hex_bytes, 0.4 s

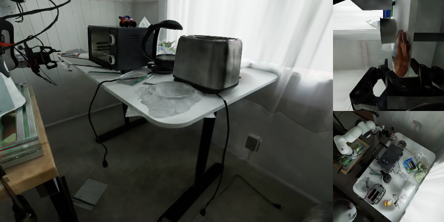R -690 215 1105, 74 -2 67, 0 100 2, 59. Camera 236, 1 49 87, 100 -2 0

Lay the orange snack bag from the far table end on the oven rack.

8027C183B7F57FE8077CD
